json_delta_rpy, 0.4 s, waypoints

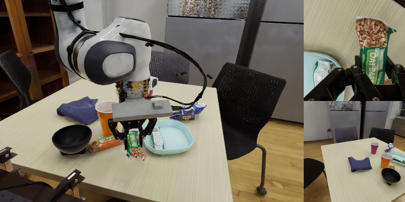R 406 -157 76, 2 1 -100, -56 83 0, 42. Camera -3 -340 435, 86 27 -43, 32 -95 4

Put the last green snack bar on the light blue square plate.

{"arm": {"position": {"x": 1.1, "y": 0.7, "z": 4.5}, "rotation": {"roll": -0.1, "pitch": 1.0, "yaw": -1.5}, "grip": 0.02}}
